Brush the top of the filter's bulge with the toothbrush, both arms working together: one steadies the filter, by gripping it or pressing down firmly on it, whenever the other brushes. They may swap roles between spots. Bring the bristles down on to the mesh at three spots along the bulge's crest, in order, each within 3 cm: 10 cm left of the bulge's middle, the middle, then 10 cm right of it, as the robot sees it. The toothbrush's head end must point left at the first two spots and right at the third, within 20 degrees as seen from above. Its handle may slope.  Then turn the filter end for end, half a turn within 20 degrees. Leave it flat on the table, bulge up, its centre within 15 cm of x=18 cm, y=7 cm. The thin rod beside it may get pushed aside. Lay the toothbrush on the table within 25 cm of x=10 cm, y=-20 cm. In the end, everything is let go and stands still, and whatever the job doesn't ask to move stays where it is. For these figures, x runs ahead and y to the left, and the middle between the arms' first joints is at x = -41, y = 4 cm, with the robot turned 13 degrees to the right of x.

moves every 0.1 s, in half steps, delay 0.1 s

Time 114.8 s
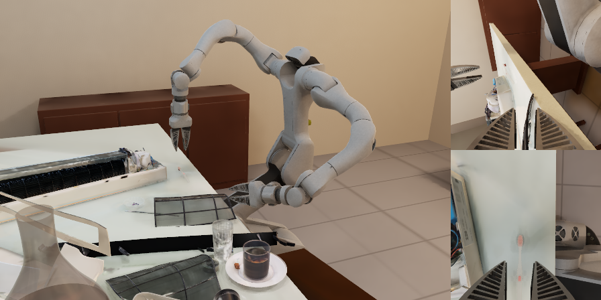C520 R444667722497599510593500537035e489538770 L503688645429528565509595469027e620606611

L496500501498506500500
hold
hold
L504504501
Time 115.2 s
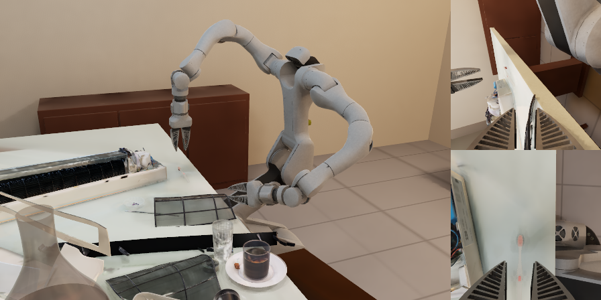C520 R444667722497599510593500537035e489538770 L502687645431528566508594468027e618607610

L504504501
L502504500
Le506508503
hold
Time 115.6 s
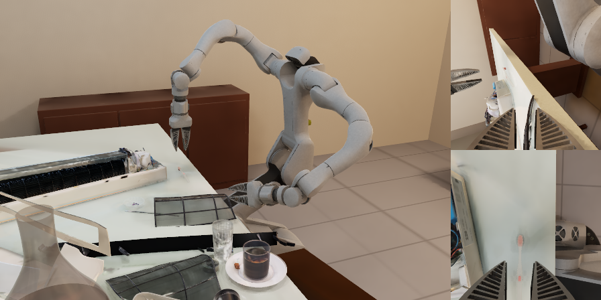C520 R444667722497599510593500537035e489538770 L503688646431529567509594468027e618607610

hold
hold
hold
L486500500500502502500
L471502501500506502500
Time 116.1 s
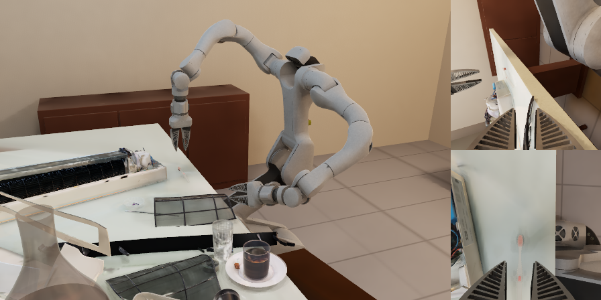C520 R444667722497599510593500537035e489538770 L501689646432529567508594467027e616609610

L465496502500506502500
L460488499500504502500
L469496503500506500500
L471496501
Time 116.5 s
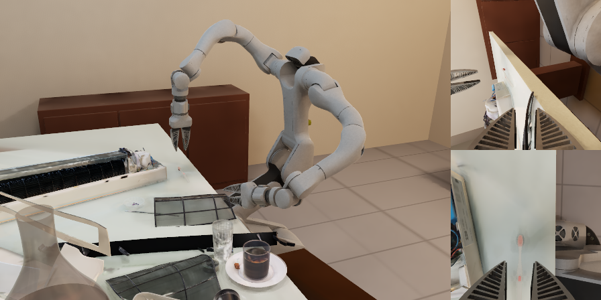C520 R444667722497599510593500537035e489538770 L495689646435530570507594467027e610612609

L474492500502504502500
L484498501
L488494500
L497496504
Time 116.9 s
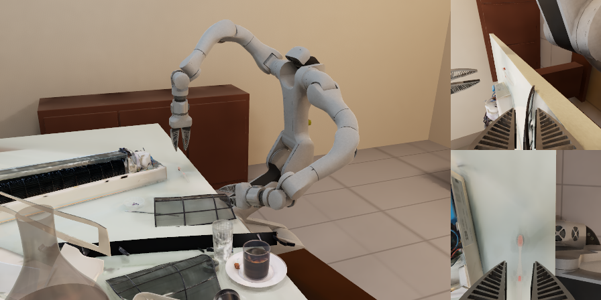C520 R444667722497599510593500537035e489538770 L492688646435529571506594467027e607613609

L501500504500500500473
L501500504500500500473
L499498504500500500492
L500498502500500500495
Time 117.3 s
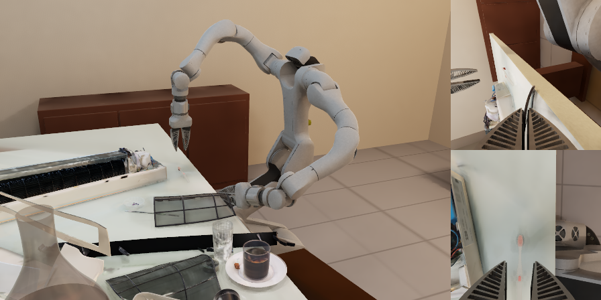C520 R444667722497599510593500537035e489538770 L492689646436529571506594467005e607613609

L500498502502500500495
L500498502502500500495
L502494502
L502488502
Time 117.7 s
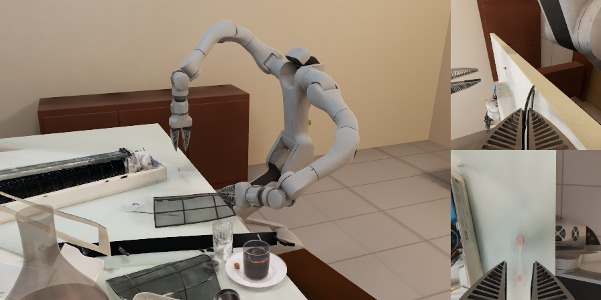C520 R444667722497599510593500537035e489538770 L492688646435529571506594467005e607613609

L502484500
L500482500
L500488500
L502496502
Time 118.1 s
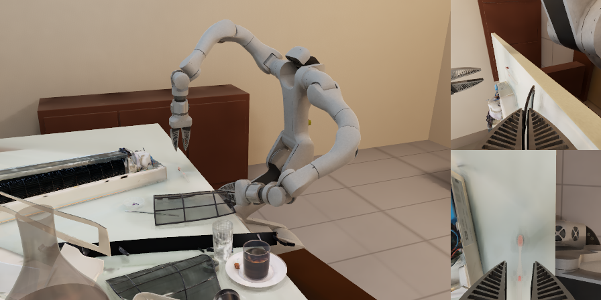C520 R444667722497599510593500537035e489538770 L492685646435529571506594467005e608612609

hold
hold
L498496500
L498496500
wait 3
L490500510500486500495
L480500521500472500495
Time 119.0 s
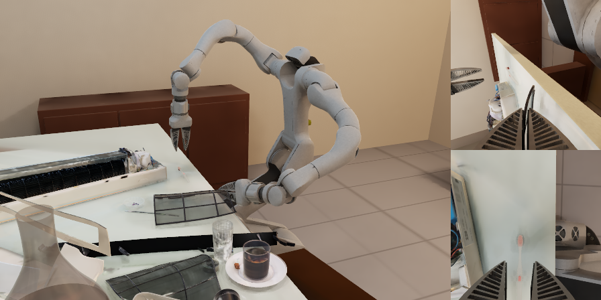C520 R444667722497599510593500537035e489538770 L489682646430528565507594467005e613612611

L492520535501470496495
L494524537503470496495
L486516532504468499495
L481512527504466499495
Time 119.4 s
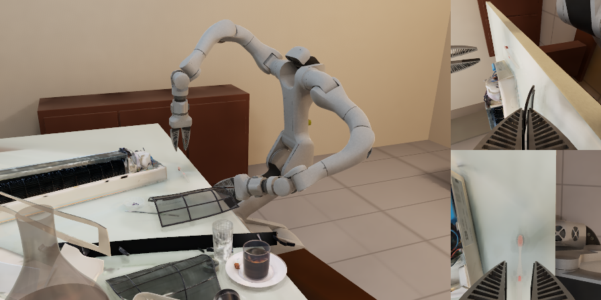C520 R444667722497599510593500537035e489538770 L485684651419529550514594470005e625616616

L478506523502466498495
L474502520502466500495
L469498515504466503495
L467500513502466502495
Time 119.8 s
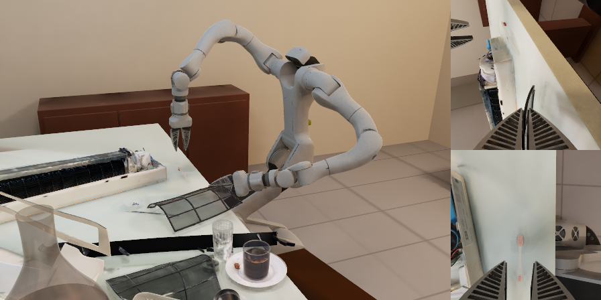C520 R444667722497599510593500537035e489538770 L479685655408529527522594475005e635627629

L464498506502464502495
L463496504502464502495
L462492498502464502495e491560563
L461488493502464502495e481560564
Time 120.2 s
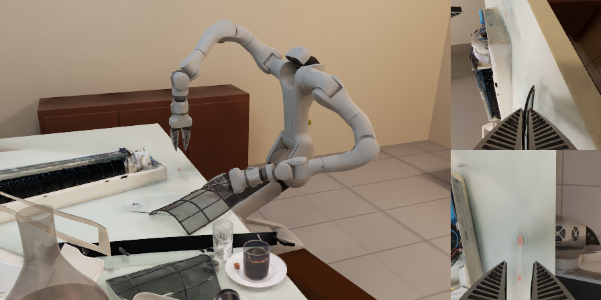C520 R444667722497599510593500537035e489538770 L472687657404529504528594482005e635639642

L459490489502464502495
L457488489501466504495
L458490485501466504495
L460494483502464502495
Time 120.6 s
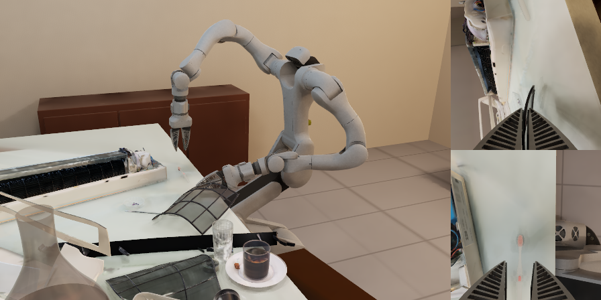C520 R444667722497599510593500537035e489538770 L464686655406528481530595489005e627650657

L461494481502464502495
L461494479502464502495
L461496479500464502495
Re500498500 L476496488502480502495e445516537
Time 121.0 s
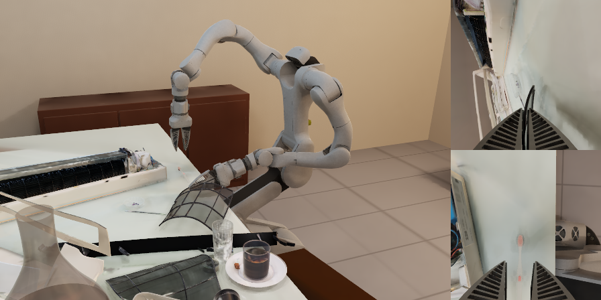C520 R444667722497599510593500537035e489538770 L458686652412527460532595495005e618657668

Re500498500 L488496498502494502495e475504492
Re500500500 Le486500473
L486500489500486500495
Re500500500 L486500489500486500495e457508515
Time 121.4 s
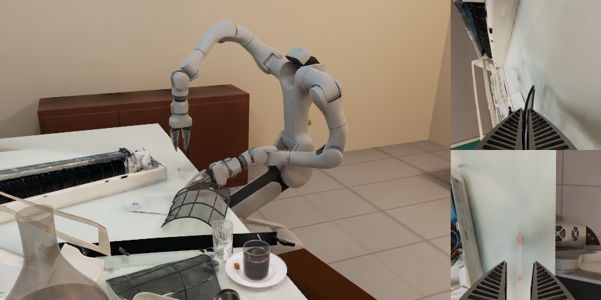C520 R444667722497599510593500537035e489538769 L456686650415527454531595499005e610659670

Re500500500 L490494500e471502493
Re500500500 L498496498e484500475
Re500500500 Le486498473
Re500500500 Le484498473
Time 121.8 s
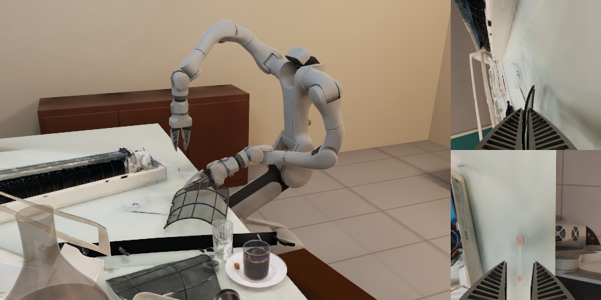C520 R444667722497599510593500537035e489538769 L455685650416527453531595499005e604659670

L486498489498486500495
Re500500500 L488502490498486500495e451504512
Re500500500 L491496503e467500488
Re500500500 Le481498470
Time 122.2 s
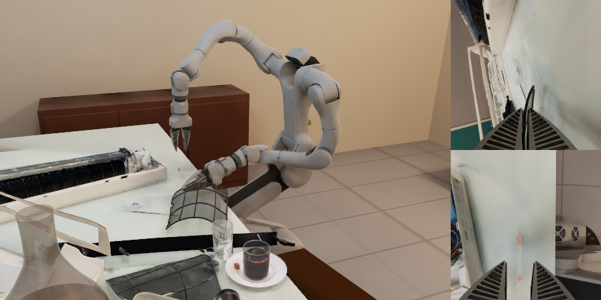C520 R444667722497599510593500537035e489538769 L453685649419527448531595500005e597660670

L488500486500486500495
Re500500500 L488500486500486500495e448500509
Re500500500 L490494500e465496490
L486496485500484502495
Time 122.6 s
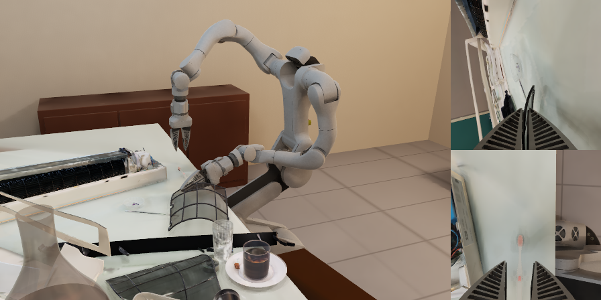C520 R444667722497599510593500537035e489538769 L451686647423527442531595503005e590659671

Re500500500 L491500484500484500495e447494511
Re500500500 L492494499e466494488
L489492484498486502495
L491498482498486502495
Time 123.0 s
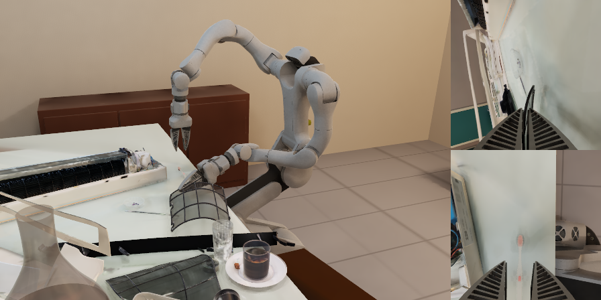C520 R444667722497599510593500537035e489538769 L450686645428527436531595506005e583658673

Re500500500 L493492495500494502495e475494504
L492496485498488502495
L489500480498482502495
Re500500500 L490494488500488502495e456486509
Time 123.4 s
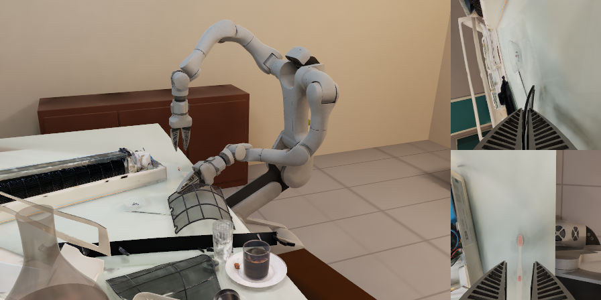C520 R444667722497599510593500537035e489538769 L448686643434526430530595507005e576657676

L492494488500490502495
Re500500500 L498498489500492500495e474490500
L496496489500492500495
L496500487498492502495
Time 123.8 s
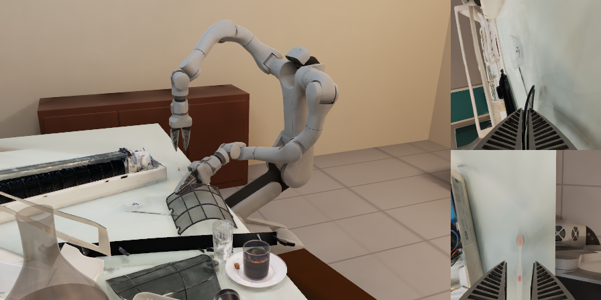C520 R444667722497599510593500537035e489538769 L446687642437527427530595510005e569654679

L498502488498494502495
L500504490500494502495
L502502488
L503504492
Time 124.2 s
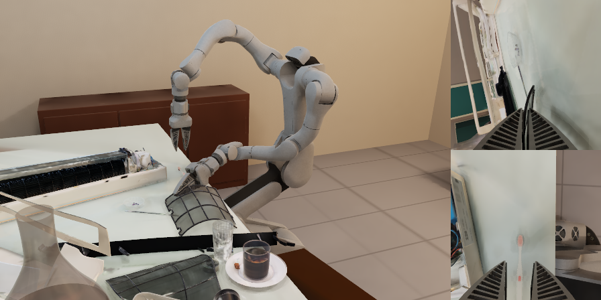C520 R444667722497599510593500537035e489538769 L445688641439526425528595511005e566653681

L504508490
L504506490
L505502493
L505502493
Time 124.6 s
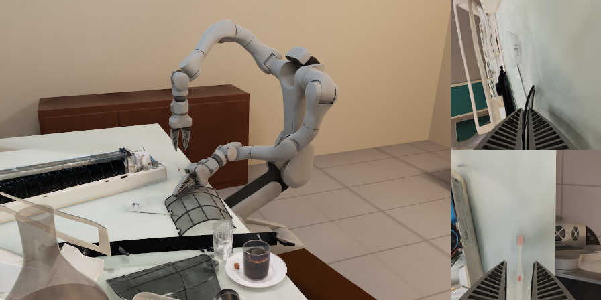C520 R444667722497599510593500537035e489538769 L445688641439526425528595510005e565652681

L505502493
L505500493
L505500493
L503500496
hold
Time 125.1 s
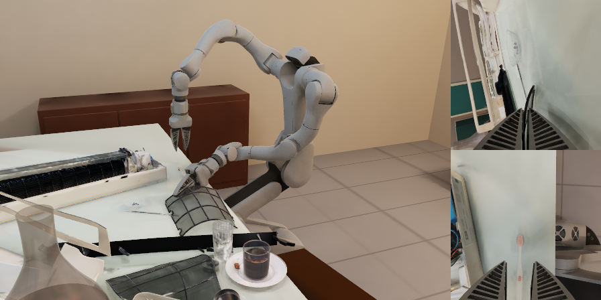C520 R444667722497599510593500537035e489538769 L446689641440526424528595511005e565652681

hold
hold
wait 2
L500500500500500500523
L500500500500500500523
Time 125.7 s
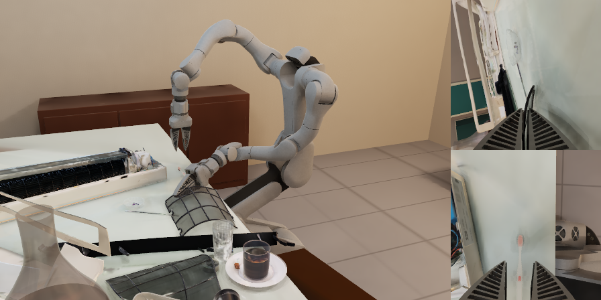C520 R444667722497599510593500537035e489538769 L446689640440526424528595511011e565652681

L500500500498500500517
hold
hold
hold
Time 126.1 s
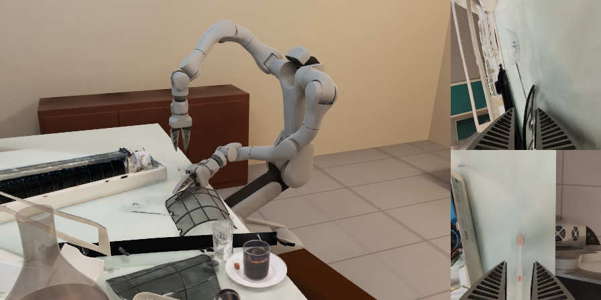C520 R444667722497599510593500537035e489538769 L446689641440526424528595510027e565653681

hold
L498496512500504500500
L496496522500506500500
L496496524500508500500
Re500498500 L498498514e503502492
L500500514498506500500
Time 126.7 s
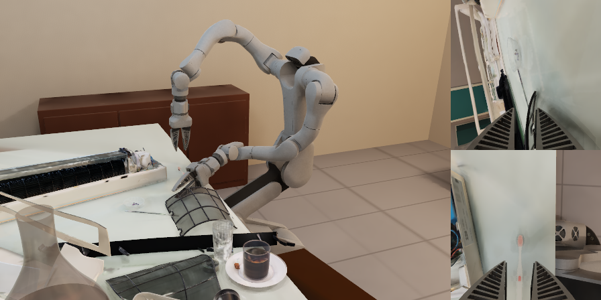C520 R444667722497599510593500537035e489538769 L445688645436526427529595509027e567653680

L499498518500506500500
L498498524500506500500
L498494526498508500500
Re500500500 L500496514500506500500e506502489
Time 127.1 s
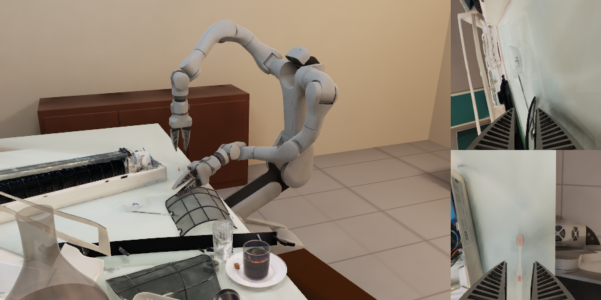C520 R444667722497599510593500537035e489538769 L445687650433526430529595508027e568654679

L500498512500506500500
L502488511500506500518
L504482513500506500518
L507478509498506500509
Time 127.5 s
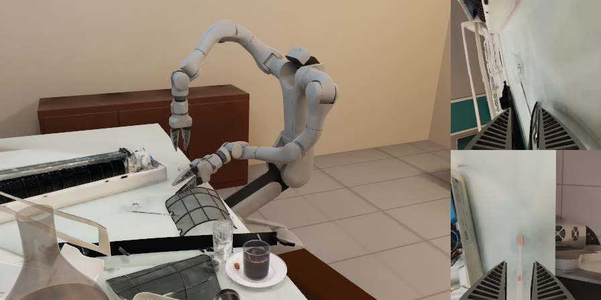C520 R444667722497599510593500537035e489538769 L445685652431526433529595507042e570655677

L509478506498506498500
L509476506e528510493
L509476506500506500500e527508494
L509480506500506500500
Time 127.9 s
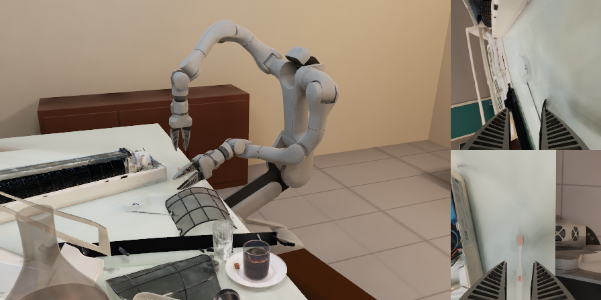C520 R444667722497599510593500537035e489538769 L447679654428526436530595506043e574656675

L510478502498504500500
L510478504498504500500
L509476506500506500500
L506486503
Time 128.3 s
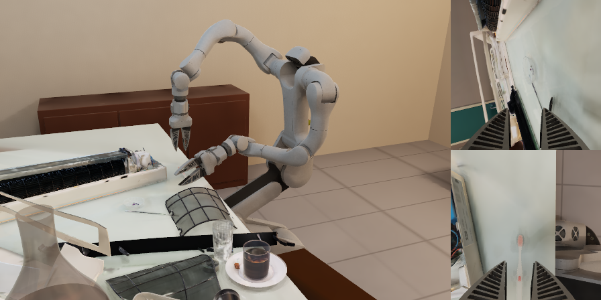C520 R444667722497599510593500537035e489538769 L448675655426526438530595505043e578657674

L502496500e513504508
Le510502512
hold
hold
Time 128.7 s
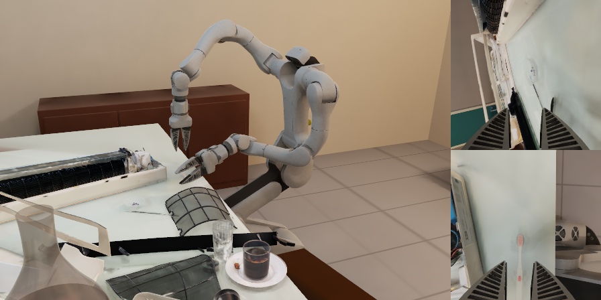C520 R444667722497599510593500537035e489538769 L448675655426527439530595505043e580658674

L500496498
hold
hold
hold
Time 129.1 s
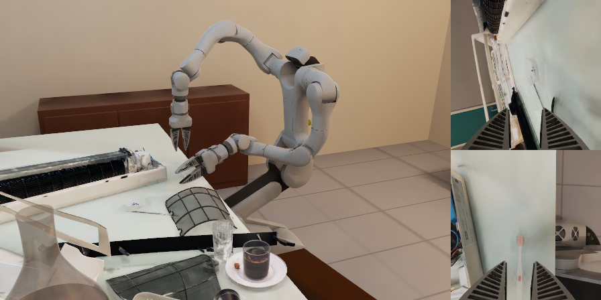C520 R444667722497599510593500537035e489538769 L448675655426526439530595504043e580658674

hold
hold
hold
hold
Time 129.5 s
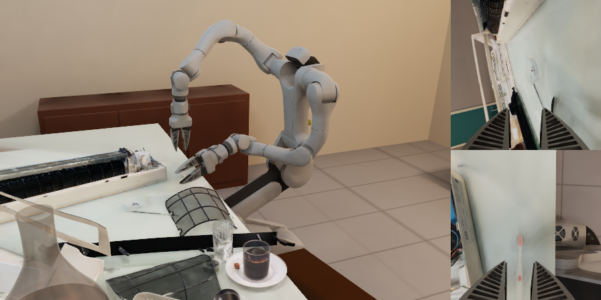C520 R444667722497599510593500537035e489538769 L448675655426526438530595504043e580658674

hold
hold
hold
hold
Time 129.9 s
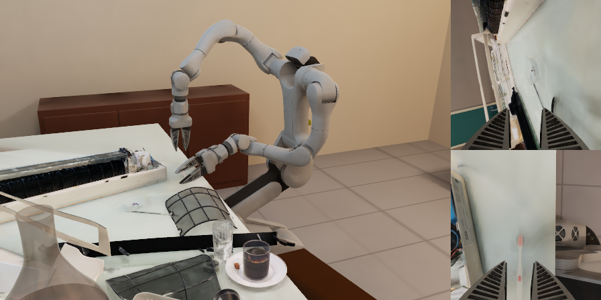C520 R444667722497599510593500537035e489538769 L448675655426526438530595504043e580658674

hold
hold
hold
hold
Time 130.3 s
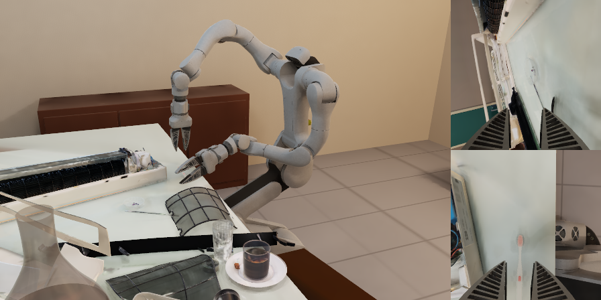C520 R444667722497599510593500537035e489538769 L448675655426526438530595504043e580658674

done
